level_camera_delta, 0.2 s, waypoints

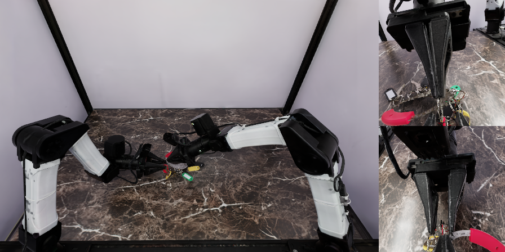R -72 563 461, -86 51 -7, -4 7 100, 2. L -104 588 456, 99 12 1, 0 9 -100, 19. Camera 656, 0 65 76, 100 0 0

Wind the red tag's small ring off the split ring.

R500498500500500500498 L495494500470503501499
